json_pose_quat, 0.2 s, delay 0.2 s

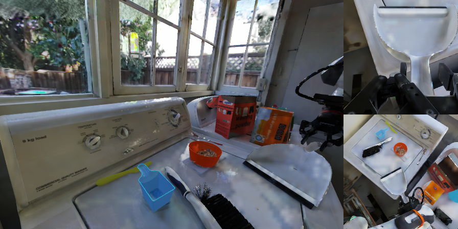R 406 -34 130, 10 73 -67, 99 -13 1, 51. Camera 339 680 339, 78 -57 -27, -58 -81 7
{"arm": {"position": [0.406, -0.034, 0.130], "rotation": [0.264, -0.688, -0.604, -0.305], "gripper": 0.051}}

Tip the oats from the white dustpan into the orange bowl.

{"arm": {"position": [0.407, -0.035, 0.187], "rotation": [0.263, -0.693, -0.598, -0.306], "gripper": 0.050}}
